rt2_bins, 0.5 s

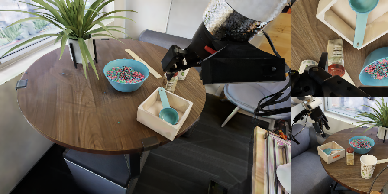R 492 167 177, 29 -31 -91, 74 67 1, 88. Camera 423 523 399, 33 -67 -66, -85 -51 10

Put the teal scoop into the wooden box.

0 128 128 128 128 128 128 0
